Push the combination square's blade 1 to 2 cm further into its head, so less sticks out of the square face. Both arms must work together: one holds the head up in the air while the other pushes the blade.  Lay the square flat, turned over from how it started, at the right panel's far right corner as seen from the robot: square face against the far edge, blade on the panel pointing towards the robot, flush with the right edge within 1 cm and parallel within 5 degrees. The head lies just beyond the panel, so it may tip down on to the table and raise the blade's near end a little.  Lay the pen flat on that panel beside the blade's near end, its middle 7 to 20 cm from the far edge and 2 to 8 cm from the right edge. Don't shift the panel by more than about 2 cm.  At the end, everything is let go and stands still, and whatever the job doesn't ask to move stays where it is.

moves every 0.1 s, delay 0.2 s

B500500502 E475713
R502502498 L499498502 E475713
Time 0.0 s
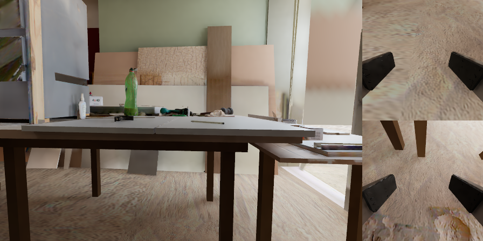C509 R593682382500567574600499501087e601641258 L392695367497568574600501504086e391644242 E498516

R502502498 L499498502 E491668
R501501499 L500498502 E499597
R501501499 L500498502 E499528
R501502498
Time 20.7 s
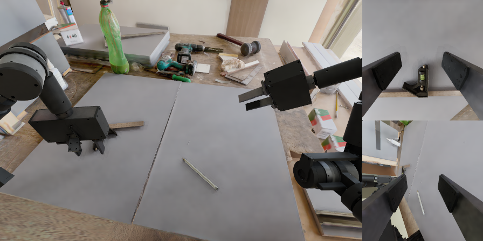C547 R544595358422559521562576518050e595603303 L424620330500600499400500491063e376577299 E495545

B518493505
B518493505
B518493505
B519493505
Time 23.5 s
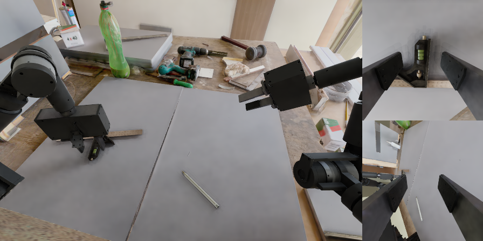C547 R544595358422559521562576518050e595603303 L422624335500600499401500488059e379582298 E495545

L500503499
L500502499
L500502499
L500502500
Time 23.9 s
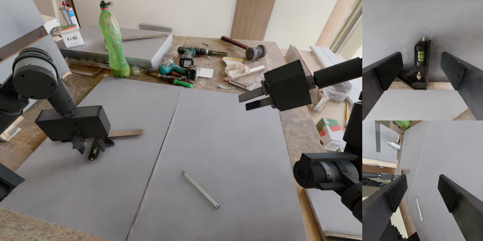C547 R544595358422559521562576518050e595603303 L422625335500600499401500488059e379583298 E495545

L500502500e504505499
L501502500e505506499
L501503500
L500503499
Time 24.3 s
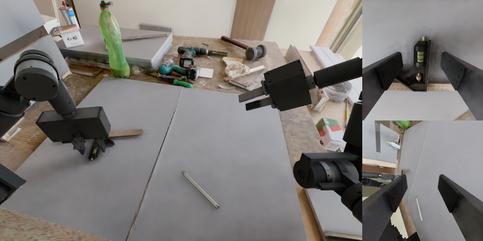C547 R544595358422559521562576518050e595603303 L422626335500600499401500488059e379584297 E495545

L500502499
L500502500
hold
L500502500
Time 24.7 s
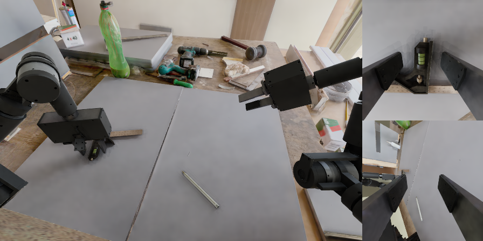C547 R544595358422559521562576518050e595603303 L422627335500600499401500488059e380585297 E495545

L500502500
L500502500
L500503500
L500502500
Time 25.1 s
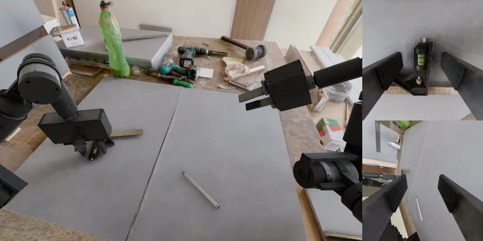C547 R544595358422559521562576518050e595603303 L422628335500600499401500488059e380586297 E495545

L500502500
L500503500
L500503500
L500501500500500500460
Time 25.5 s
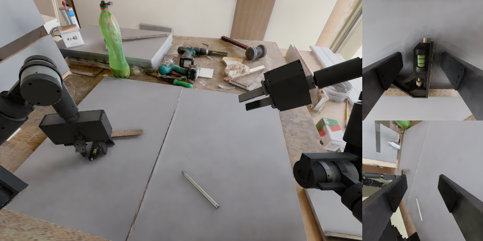C547 R544595358422559521562576518050e595603303 L422629335500600499401500488059e380586297 E495545

L500500500500500500460
L500500500500500500464
L500500500500500500473
L500499500500500500473
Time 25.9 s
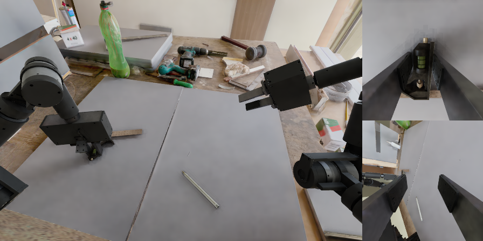C547 R544595358422559521562576518050e595603303 L422629335500600499401500489028e380586297 E495545

L499499500500500500473
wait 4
R498498500 L500492500
R497496500500500501500 L500485500
R496494500500500503500 L510479504502495496490
R495493500499500504500 L520475507504490493490
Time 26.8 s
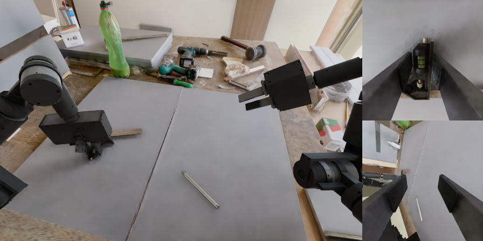C547 R544594358421558521561577518050e595603303 L422626335501600499401501487027e381585297 E495545

R494491499499500504500e505498500 L533472512507483487490
R493489499499499504500e506498500 L543471517509477482490
R491487500498499506500 L545470518507476480490
R490485500498500507500 L545469518506476479490
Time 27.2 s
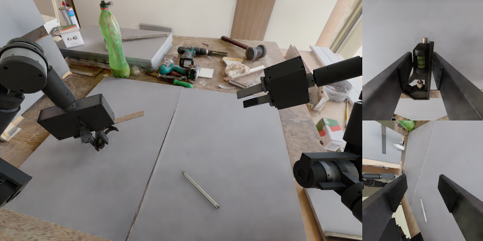C547 R541591358418554520557581517050e595603303 L435615339517598510409519464027e385584298 E495545

R488483499498500507500 L544470518504478479490e523510500
R487482499498500508500 L543469518502479477490e522510499
R486480499498499509500e501499500 L542469519501479475490
R485479499498499509500e502499500 L540471519500480475490
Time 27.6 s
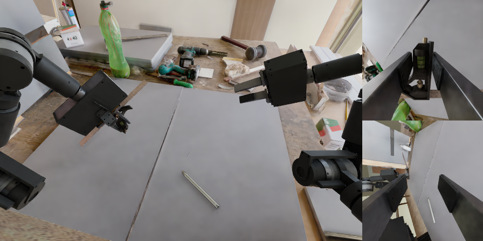C547 R536584358413545519548587515050e594602303 L454602347541587526439548437027e393588298 E495545

R485479499498500509500 L537474519499481475490
R485479499498500509500 L537476520498482473490e508516493
R485479498497499510500 L534479520496484472490e503518491
R485478499497499510500 L531482520496485472490
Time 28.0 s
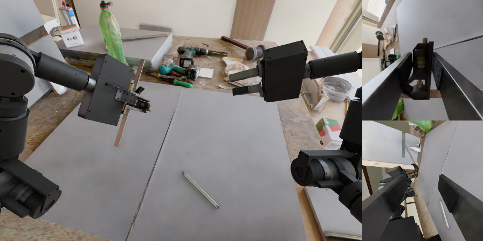C547 R529574358406531517533594512050e592602303 L473589357564564542489562422027e402596295 E495545

R486480499498500509500e501501499 L529472519494487472490
R486481499498500508500e504502498 L527462519493489471490e510506495
R488483499498499507500 L523453518493491470490e504501499
R490484499498499507500 L520449517493493470490
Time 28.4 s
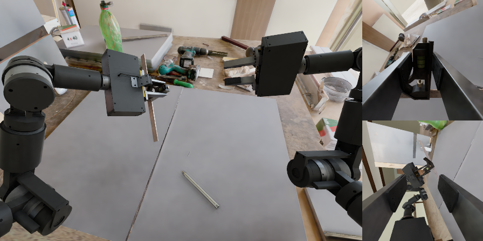C547 R523566358403519516521597509050e590602303 L485578365576541550527551418027e407601291 E495545

R491487499498500506500 L517447516492494470490
R492489500499500505500e504502498 L515447515492495469490e512497499
R493490500499500504500e508501499 L511452512493498473490e502496502
R495492500499500503500 L506459509494500477490
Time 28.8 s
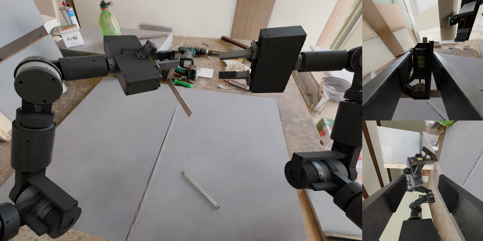C547 R519560357402510514512599508050e589603303 L493556372583511555553521418027e413601290 E495545

R496494499499500503500 L504470506496500483490
R497496499 L503480504497500490490e493497503
R498498500e506499500 L501490502498500495490e487497505
Re506499500 L499497500
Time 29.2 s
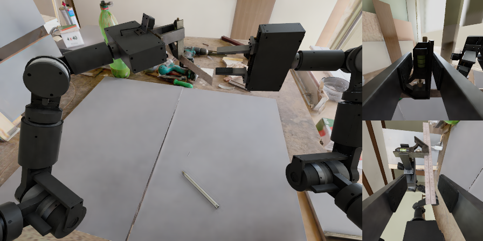C547 R518558357401507514508600506050e590603303 L495543375583493555556500417027e415600290 E495545

hold
hold
hold
R495501500
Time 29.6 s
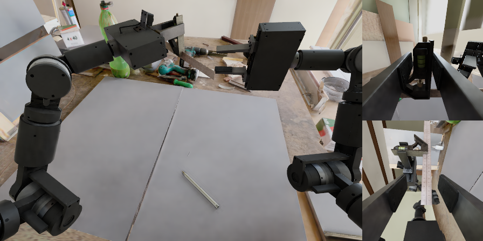C547 R517557357401507514508600506050e590603303 L494543375583493556556499417027e413600291 E495545

R490502501
R486503501499499500500
R484504501
R483504501499500500500e501500499
R483504502e503500499
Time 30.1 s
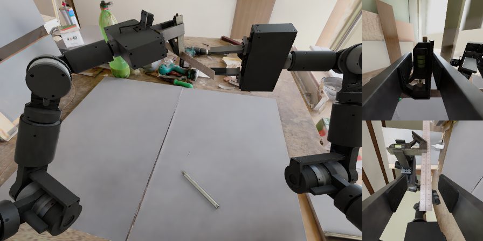C547 R512558357401507513507600505050e589603302 L494543375583493556556499417027e413600291 E495545

R486504502498500500500
R488503501
R493501500500500500460
R498500500500500500460
